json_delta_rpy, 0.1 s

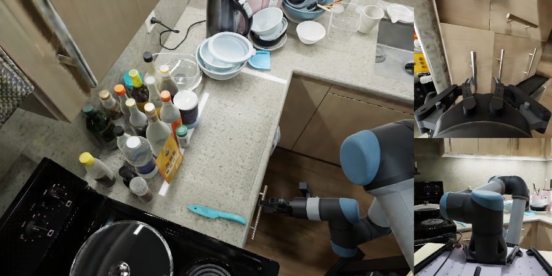R 540 114 -101, 67 53 -52, -45 -26 -85, 50. Camera 495 427 901, 36 -29 -88, -64 -76 -1

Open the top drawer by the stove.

{"arm": {"position": {"x": -11.5, "y": -6.6, "z": 1.5}, "rotation": {"roll": 0.3, "pitch": 4.0, "yaw": 2.4}}}
